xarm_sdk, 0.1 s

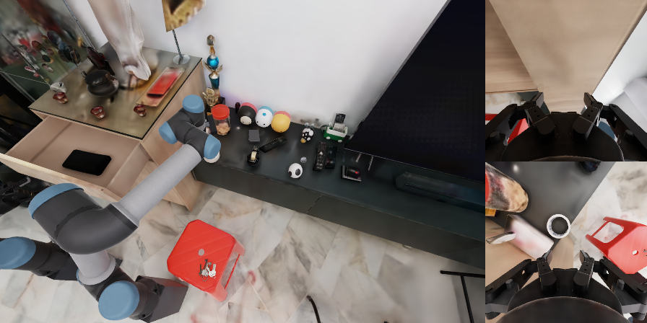R 671 -270 310, 3 12 -99, -81 -58 -9, 60. L 255 266 346, 82 -57 7, -9 0 100, 85. Camera 174 -657 1122, 50 17 -85, 32 -95 0
right.set_servo_cartesian([670.5, -269.5, 310.2, -174.6, 4.6, -53.9])
right.set_gripper_position(605)
left.set_servo_cartesian([255.0, 265.8, 345.5, 85.9, -2.8, 55.2])
left.set_gripper_position(849)

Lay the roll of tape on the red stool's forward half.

right.set_servo_cartesian([698.0, -297.7, 221.0, -179.3, 1.3, -58.8])
right.set_gripper_position(604)
left.set_servo_cartesian([255.0, 265.8, 345.5, 85.9, -2.9, 55.2])
